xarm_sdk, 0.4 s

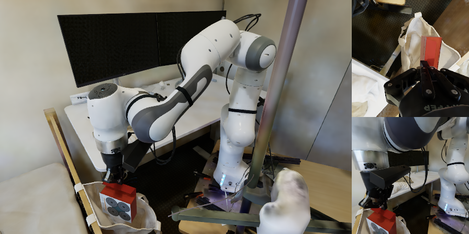R 305 421 86, 6 -5 -100, -10 99 -5, 2. Camera -54 761 609, 35 -79 -51, -91 -41 0
arm.set_servo_cartesian([305.4, 420.6, 85.9, -177.0, 3.0, -174.0])
arm.set_gripper_position(20)

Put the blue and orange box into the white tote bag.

arm.set_servo_cartesian([306.3, 422.0, 16.3, -174.9, 3.9, -173.8])
arm.set_gripper_position(0)
